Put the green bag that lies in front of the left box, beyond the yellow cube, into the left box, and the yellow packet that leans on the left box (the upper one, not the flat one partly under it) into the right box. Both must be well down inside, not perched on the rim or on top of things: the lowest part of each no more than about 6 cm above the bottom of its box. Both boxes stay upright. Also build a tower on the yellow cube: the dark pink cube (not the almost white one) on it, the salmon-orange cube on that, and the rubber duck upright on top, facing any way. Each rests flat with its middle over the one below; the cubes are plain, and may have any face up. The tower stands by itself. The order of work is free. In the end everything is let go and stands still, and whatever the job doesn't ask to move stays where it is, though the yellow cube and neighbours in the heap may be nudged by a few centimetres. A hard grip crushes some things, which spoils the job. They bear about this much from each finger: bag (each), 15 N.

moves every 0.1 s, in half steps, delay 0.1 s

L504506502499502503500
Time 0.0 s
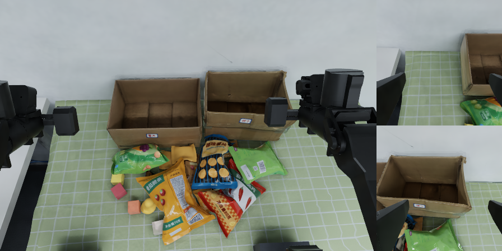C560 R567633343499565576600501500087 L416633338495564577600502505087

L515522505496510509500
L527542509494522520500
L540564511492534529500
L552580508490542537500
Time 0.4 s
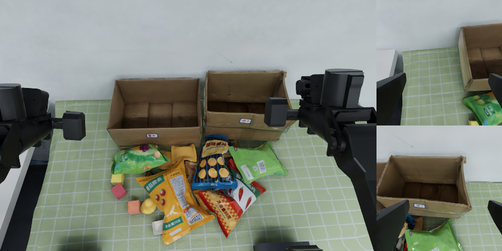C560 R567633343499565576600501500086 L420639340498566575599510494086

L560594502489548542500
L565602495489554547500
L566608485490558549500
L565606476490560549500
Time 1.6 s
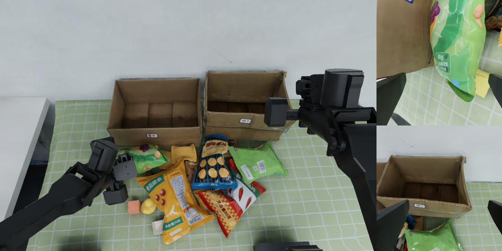C560 R567633343499565576600501500086 L450687326508579561522558422086

hold
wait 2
L500510504499498503500
L501522506499498506500
L503528508499496506500
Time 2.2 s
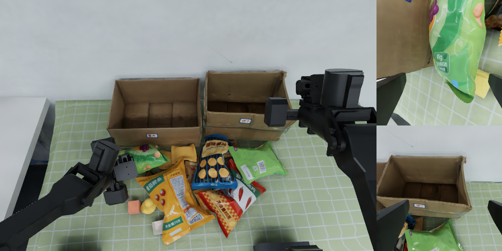C560 R567633343499565576600501500086 L450689326507579561522558422086

L501530506499496506500
L502520503
L503518505498498504500
L501526506496496505500
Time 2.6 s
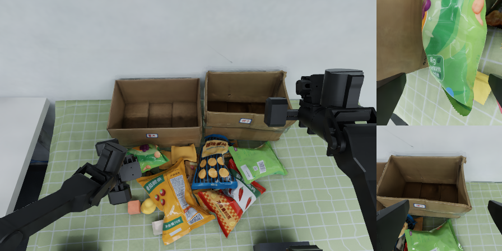C560 R567633343499565576600501500086 L450694327504580561521559422086

L503528508499496506500
L504528507499496506500
L503518505
L499518510
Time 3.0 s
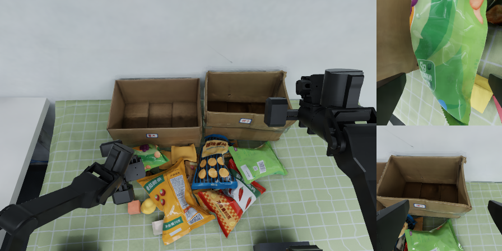C560 R567633343499565576600501500086 L451699328499580559521558421086

L498520515
L499522517
L500520514
L500518514
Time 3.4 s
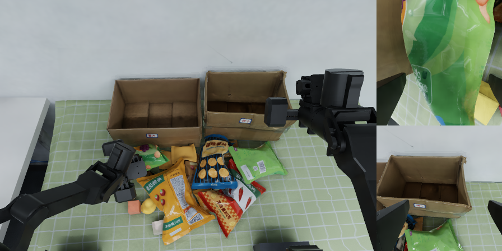C560 R567633343499565576600501500086 L451703331499581559522558422086

L500518514
L501516513
L499512510
L499506506500500500495
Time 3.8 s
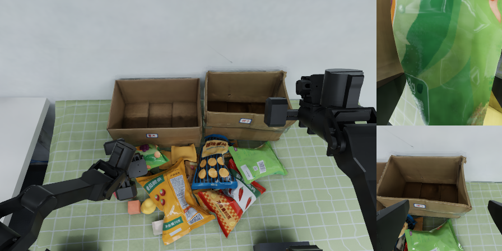C560 R567633343499565576600501500086 L451706333499581559522558422086

L500500500500500500495
L500500500500500500495
hold
L500500500500500500495
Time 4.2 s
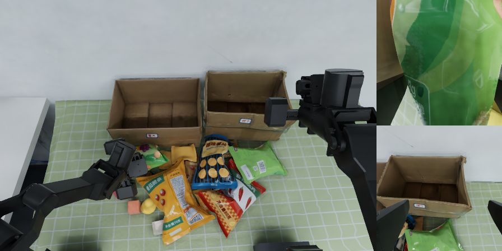C560 R567633343499565576600501500086 L450707334499580559522558422081

L500502500500502500495
L498502501500500500495
L500502500500500500495
L501498502500500500495
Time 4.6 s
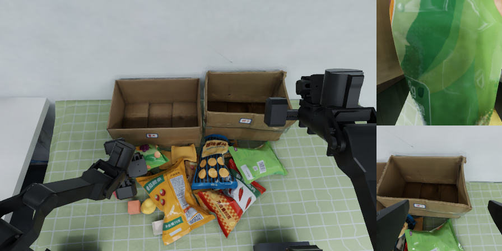C560 R567633343499565576600501500086 L450707334499580560521558422071

L500500500500500500495
L501500502500500500495
L500502500500500500495
L499502498500500500495
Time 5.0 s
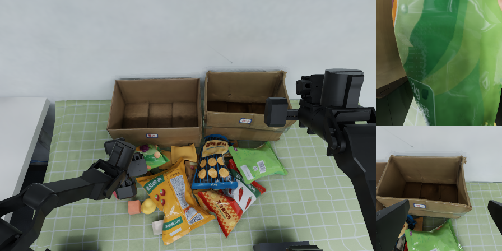C560 R567633343499565576600501500086 L450707334499580560521558422062

L499502498500500500495
L501490494500500500495
L501478490500500500495
L500472488500500500495
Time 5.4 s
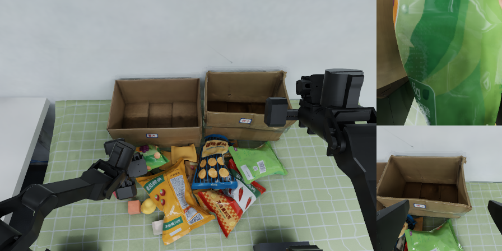C560 R567633343499565576600501500086 L450706333499580559521558421060

L501470490500500500508
L500476493
L501486497
L503494501
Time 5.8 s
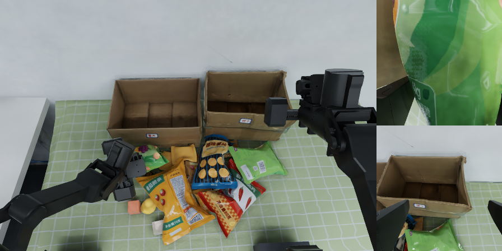C560 R567633343499565576600501500086 L451701331499581559521558421060

L501496502
L499496503
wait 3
L501494502
L506484501498502501500
L510468501497504499500
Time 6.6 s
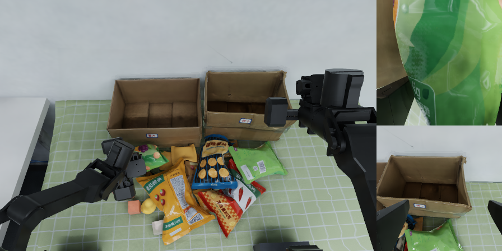C560 R567633343499565576600501500086 L451700331499581559521558421060

L512454497494504499500
L513442494493504500500
L511432488491506501500
L510426482491506501500
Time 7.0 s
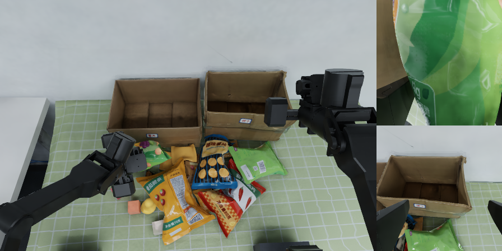C560 R567633343499565576600501500086 L453690331500583556519555418060

L505424478493506500500
L501428476493504500500
L499442472493504500500
L498454475493504500500
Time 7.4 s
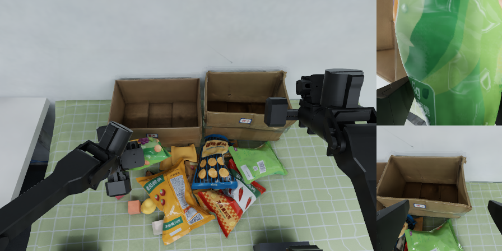C560 R567633343499565576600501500086 L454676327502586551516550415060

L498470485
L499488494
hold
hold
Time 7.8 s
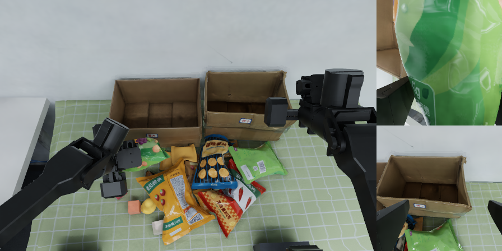C560 R567633343499565576600501500086 L454671324503587549515548414060

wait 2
L502498503
L505494511
L509484525498502501500
L510478539496502500500
L514474548
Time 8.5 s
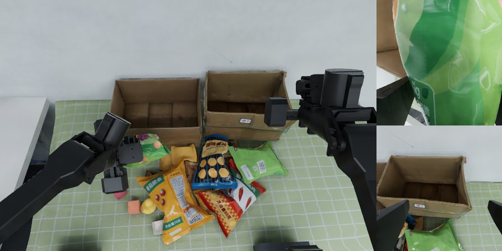C560 R567633343499565576600501500086 L455669328503587549514548413060

L516472559496502500500
L515472566494504501500
L511474574494504501500
L509478575493504500500
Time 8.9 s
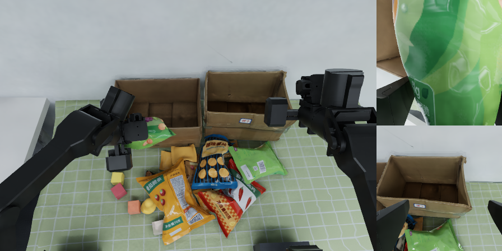C560 R567633343499565576600501500086 L458664340503589546512545411060

L506482577493504500500
L505486575493506500500
L501492573494504501500
L498498568496504500500
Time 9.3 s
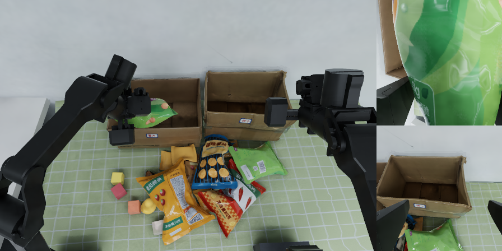C560 R567633343499565576600501500086 L459661355504591541509540409060

L493502561494504499500
L492506552494504499500
L492506543
L492506536497502499500
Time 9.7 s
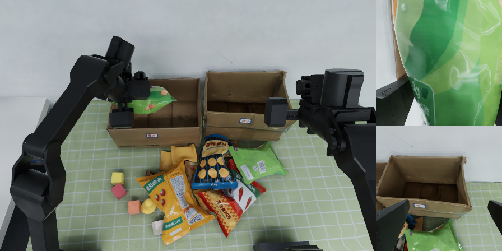C560 R567633343499565576600501500086 L457662367505593537507537407060

L494508525
L497504514
L499504506
hold
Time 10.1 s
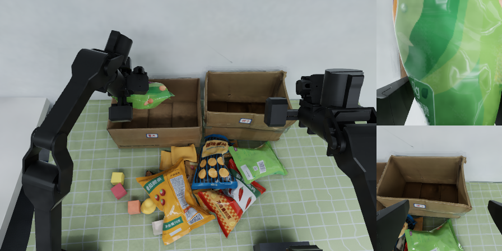C560 R567633343499565576600501500086 L456663371505593536507536407060

hold
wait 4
L503520512
L508564542499502498500
L508622568497502499500
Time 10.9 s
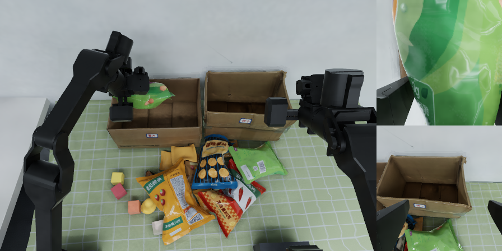C560 R567633343499565576600501500086 L457666373506593536507536407060

L506656577496502500500
L503652564
L502604541497502499500
L499544517
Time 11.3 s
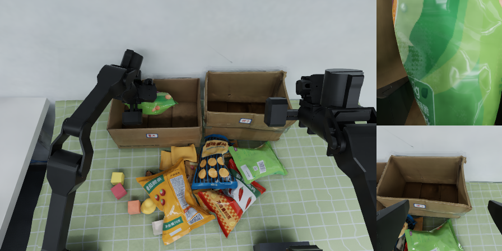C560 R567633343499565576600501500086 L458695385506594533505533406060

L500506507
hold
hold
hold
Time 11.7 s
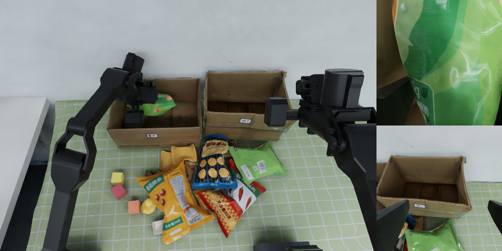C560 R567633343499565576600501500086 L458698386507594533505533406060

hold
L497514499
L498520501
L499520498
L500506500500500500526
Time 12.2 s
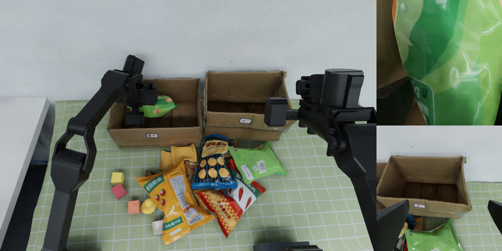C560 R567633343499565576600501500086 L458701386507594533505533406060

L502500499501500502526
L500500500501500502515
hold
hold
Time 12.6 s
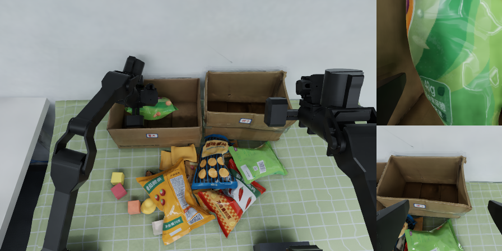C560 R567633343499565576600501500086 L458701386507594533505533406086

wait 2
L502488499
L499476498502500499500
L498470497
L498468497503500498500
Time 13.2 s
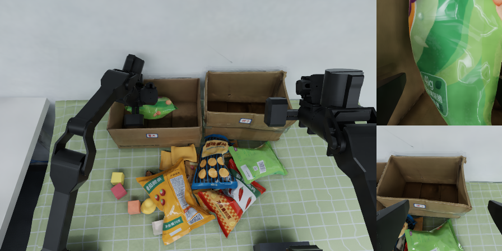C560 R567633343499565576600501500086 L458698386507594534505533406086

L498470497
L498470497504500500500
L499470498
L498476497
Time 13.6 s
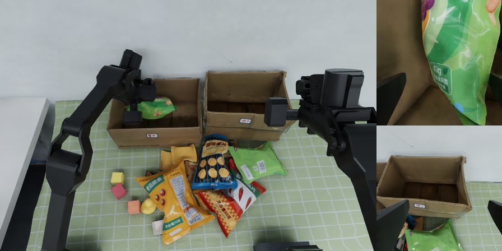C560 R567633343499565576600501500086 L458692386508593536505535407086

L499488498
hold
hold
hold
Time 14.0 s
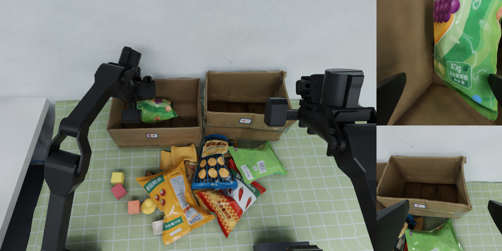C560 R567633343499565576600501500086 L458689385508593536505536407086

hold
L496498498
L488488489
L480474475497504499500
L467460462497506499500
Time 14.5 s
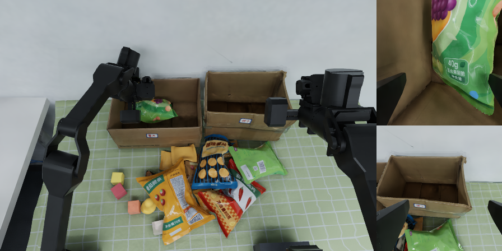C560 R567633343499565576600501500086 L456688384508593536505536407086

L457452447496506500500
L454450430493506500500
L448448417494508499500
L445450405494508499500
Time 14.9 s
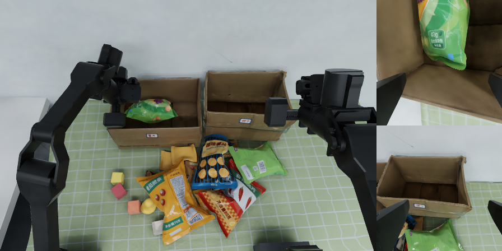C560 R567633343499565576600501500086 L448678372509594532501532405086

L446456392493510497500
L450462383493510497500
L454472378493510497500
L460482376495508496500
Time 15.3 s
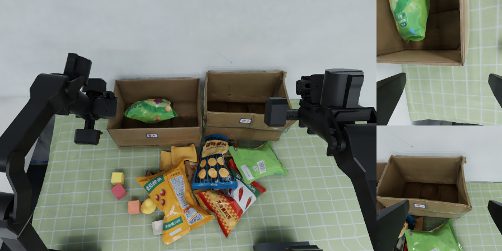C560 R567633343499565576600501500086 L437669351513595528495529404086

L467492376495508496500
L473502385496508498500
L482510396498508497500
L488514409498506497500
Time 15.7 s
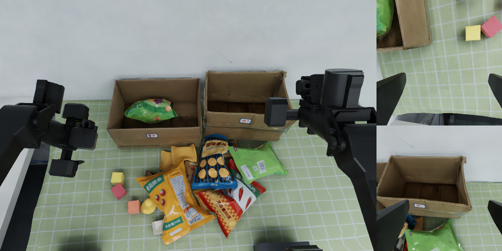C560 R567633343499565576600501500086 L431666327517595524490526404086

L489514426498504497500
L495512447
L499508468499502498500
L500502488
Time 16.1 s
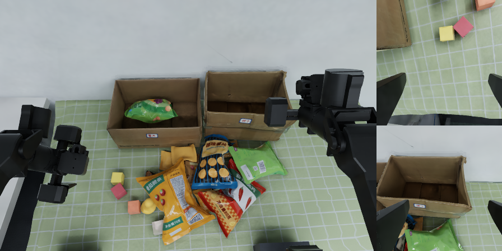C560 R567633343499565576600501500086 L429669314519595523488526404086

hold
hold
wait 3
R496502500499498498500
R485508502496490493500
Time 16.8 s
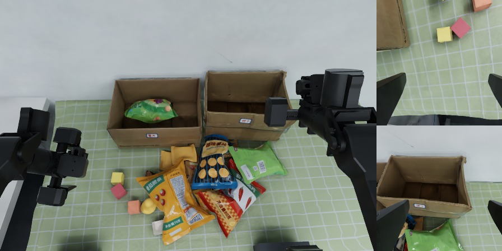C560 R567633343499565576600501500086 L429669313520595523488526404086

R471516506493480485500
R458524508489468479500
R446534508485460472500
R434538504484452467500
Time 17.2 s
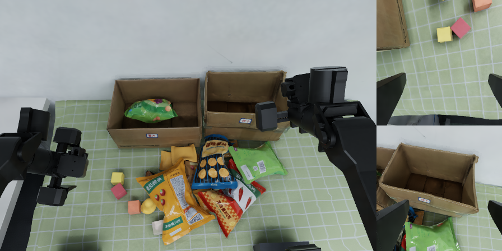C560 R561636344494570571598492517086 L429669313520595523488526404086

R426542502485444465500
R418548497483436461500
R410550493483432461500
R411552485484430460500
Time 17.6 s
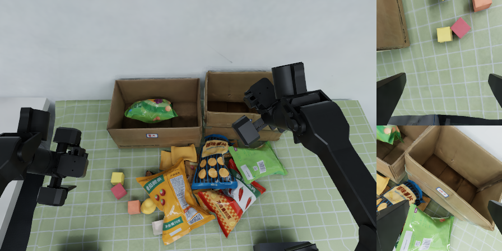C560 R546645344485580558579474556086 L429669313520595523488526404086

R410552481487428461500
R415554473487426464500
R419550468488428465500
R425546467490432469500
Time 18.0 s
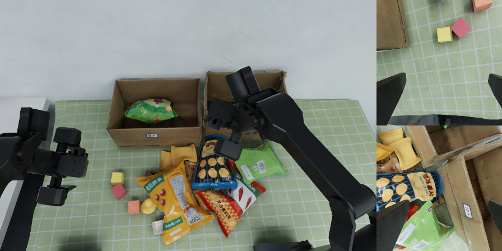C560 R528656339482590540533467588086 L429669313520595523488526404086

R434542466490438473500
R445538469492446476500
R457530473494456483500
R470522479496466486500
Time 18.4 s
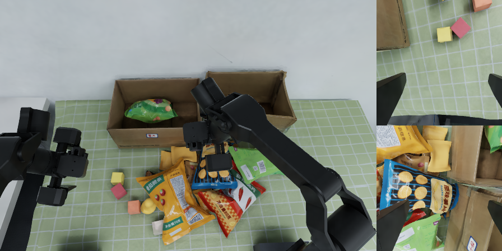C560 R516664333484595526488471595086 L429669313520595523488526404086

R483510487497480492500
R493504497499492498500
hold
hold
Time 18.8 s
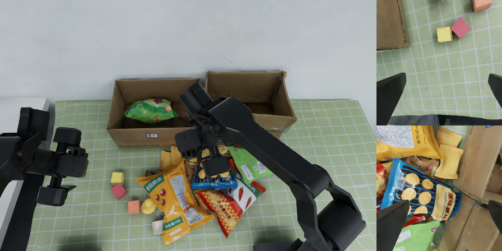C560 R512666331485596523475474593086 L429669313520595523488526404086

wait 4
R500502500501498497500
R495506503500492496500
R489514509501482494500
R487520513502472492500
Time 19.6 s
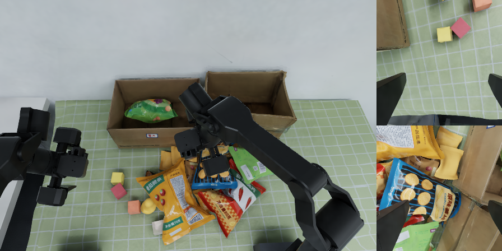C560 R512667331485596522471474592086 L429669313520595523488526404086

R485528517503464489500
R481536519501458487500
R481542522500452486500
R481546522500448486500
